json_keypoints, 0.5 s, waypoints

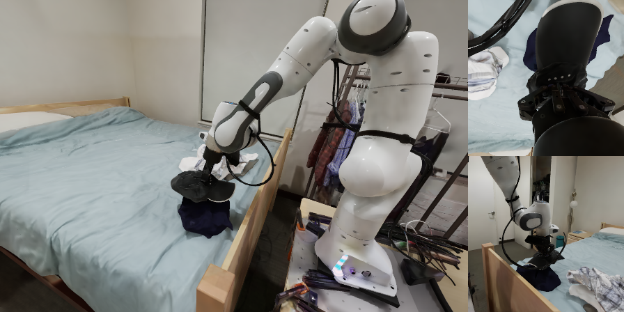R 540 -12 165, 24 12 -96, -38 92 2, 9. Camera 191 527 587, 35 -84 -41, -90 -42 10
{"arm": {"points": [511.6, -26.0, 280.4, 545.4, -25.5, 164.4, 534.4, 1.3, 164.9]}}

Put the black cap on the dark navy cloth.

{"arm": {"points": [486.8, -27.4, 254.6, 518.9, -26.4, 138.6, 512.0, -7.6, 138.6]}}
